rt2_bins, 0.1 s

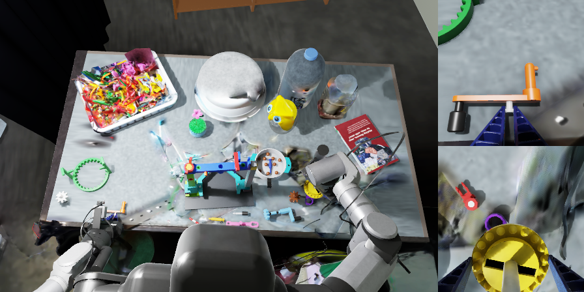R 443 -385 82, 16 -18 -97, -72 -69 1, 82. L 300 376 22, 72 -3 -70, -1 -100 3, 11. Camera 39 -12 1326, 40 0 -91, 5 -100 2

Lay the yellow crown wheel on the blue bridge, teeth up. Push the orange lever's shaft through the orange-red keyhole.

0 127 128 134 128 128 128 90 128 127 135 128 128 128 255
